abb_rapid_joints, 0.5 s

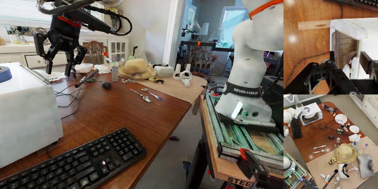R joints 16 21 12 -108 11 143 41, 602 339 227, 12 28 -95, 37 88 30, 48. Camera 248 651 356, 25 -87 -42, -95 -31 8
MoveAbsJ [16.0,21.5,11.6,-107.7,10.9,142.7,40.7], vmax, fine, tool0;
g_MoveTo 48.0;

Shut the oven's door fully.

MoveAbsJ [11.8,10.5,12.2,-115.7,15.1,139.1,34.8], vmax, fine, tool0;
g_MoveTo 69.8;
